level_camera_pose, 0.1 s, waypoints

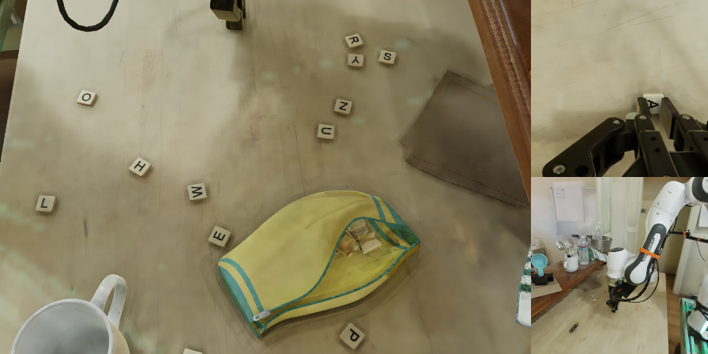R -47 551 533, 0 100 0, 16 0 99, 17. Camera 564, -1 88 47, 100 2 0
R488638383500600500516500599017

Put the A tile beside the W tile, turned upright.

R487637383500600500517501599000
